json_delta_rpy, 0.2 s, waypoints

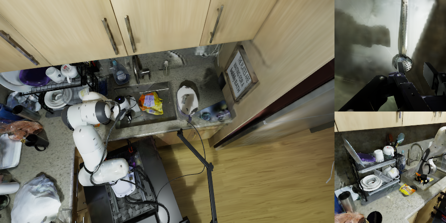R 428 -192 101, 0 1 -100, -100 -5 0, 35. Camera -156 -297 1464, 34 -15 -93, -40 -92 0

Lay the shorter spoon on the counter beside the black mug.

{"arm": {"position": {"x": 5.7, "y": -5.7, "z": -9.6}, "rotation": {"roll": 0.2, "pitch": 0.5, "yaw": 0.4}, "grip": 0.40}}
